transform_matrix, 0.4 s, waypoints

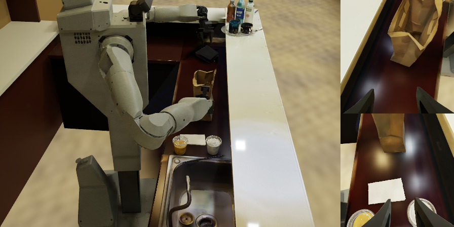R 423 -110 460, 18 74 -65, 97 -24 -1, 28. L 524 522 547, 9 -70 -71, -99 -12 0, 50. Base. Head -6 57. Camera 156 -1654 1495, 5 82 -56, 100 -6 0
right matrix: 0.162 0.971 0.178 0.423 0.627 -0.240 0.741 -0.110 0.762 -0.008 -0.648 0.460; gripper: 0.028
left matrix: 0.084 -0.992 0.090 0.524 -0.705 -0.123 -0.699 0.522 0.705 -0.005 -0.710 0.547; gripper: 0.050
base: 0.000 0.000 0.000
head: -0.105 1.003

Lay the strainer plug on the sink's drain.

right matrix: 0.354 0.896 0.270 0.404 0.582 -0.437 0.686 -0.170 0.732 -0.085 -0.676 0.422; gripper: 0.036
base: 0.000 0.000 0.001
